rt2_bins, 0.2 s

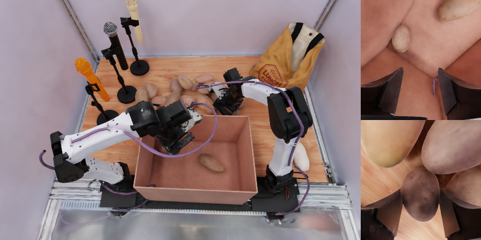R 345 -154 27, 18 26 -95, 83 -56 0, 63. L 104 91 207, 21 -29 -93, -80 -60 0, 64. Camera -200 15 947, 48 6 -88, 3 -100 -5

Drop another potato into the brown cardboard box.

0 128 129 134 128 128 128 195 131 126 154 121 125 136 81
